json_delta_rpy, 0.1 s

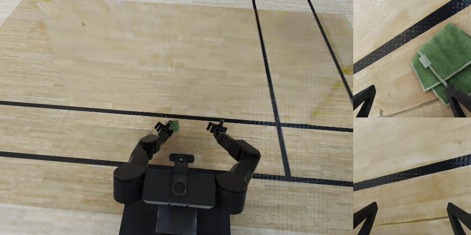R 569 -249 138, 77 7 -63, -12 -96 -26, 99. L 564 153 50, 74 7 -66, -30 -86 -42, 99. Camera -117 9 1459, 48 3 -88, 9 -100 1

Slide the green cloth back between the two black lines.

{"left": {"position": {"x": -1.7, "y": -1.0, "z": -1.6}, "rotation": {"roll": 0.2, "pitch": 0.3, "yaw": -0.3}}}
